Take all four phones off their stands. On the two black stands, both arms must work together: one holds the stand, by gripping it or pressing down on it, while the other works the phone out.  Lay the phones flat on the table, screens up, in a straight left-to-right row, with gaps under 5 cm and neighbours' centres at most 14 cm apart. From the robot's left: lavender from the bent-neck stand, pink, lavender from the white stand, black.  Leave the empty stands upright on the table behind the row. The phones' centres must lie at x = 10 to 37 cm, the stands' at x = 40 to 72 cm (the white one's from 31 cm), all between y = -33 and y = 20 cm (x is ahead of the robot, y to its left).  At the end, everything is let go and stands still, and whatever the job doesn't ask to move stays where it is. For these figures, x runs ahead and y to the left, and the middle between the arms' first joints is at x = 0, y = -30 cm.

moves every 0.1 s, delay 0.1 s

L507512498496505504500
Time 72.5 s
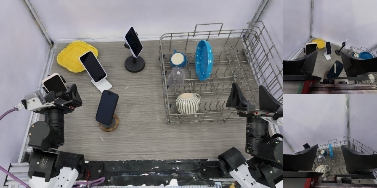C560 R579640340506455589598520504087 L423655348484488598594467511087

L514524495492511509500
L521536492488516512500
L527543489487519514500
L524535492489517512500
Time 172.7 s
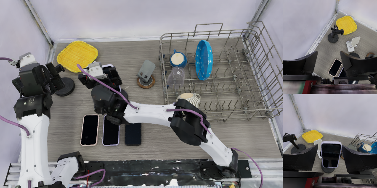C560 R454672382485496599598485514086 L399669360455553572584500554086

R503491471500495499500
R503489462499494499500
R507491462496491500500
R513495469492490499500
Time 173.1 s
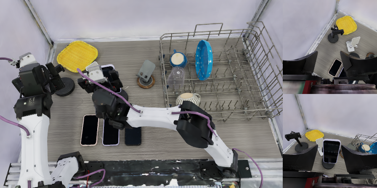C560 R454668374479496598597485520086 L399669360455553572584500554086

R522507485486489499500
R525515498481488499500
R524528504477488498500
R525540509475489497500
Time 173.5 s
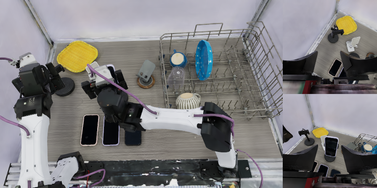C560 R458662366466505594593492535086 L399669360455553572584500554086

R524548509473490495500
R522550505472490495500
R520545502472490497500
R519538501472491499500
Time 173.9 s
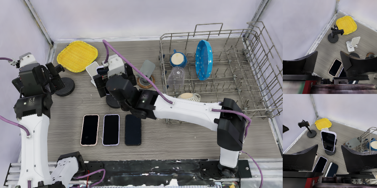C560 R464669369455528585589501546086 L399669360455553572584500554086

R517529502473491501500 L515505499504503500500
R515521503473492502500 L529509499509507501500
R509512503481494502500 L527511499507506500500
R507508502484495502500 L533516497509507499500
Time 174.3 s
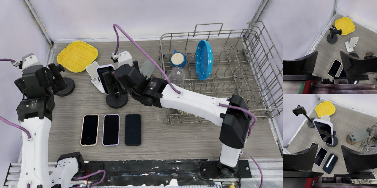C560 R470677370449549570584513552086 L403670360457550575586499550086

R506512502485494501500 L532516499510506499500
R506513504485494501500 L539524499510508499500
R507514508484495501500 L542526498511508499500
R507517511484495500500 L540521498513507499500
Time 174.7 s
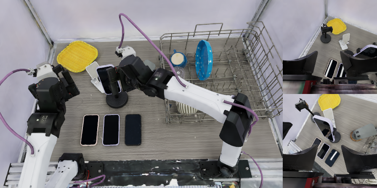C560 R472677369443558558580524554086 L414673359465540584591495541086

R506521510483494499500 L540520498515506499500
R505528510483493497500 L540519499515506499500
R505532509482492497500 L539517499515506498500
R506532509482492497500 L539515499515505498500
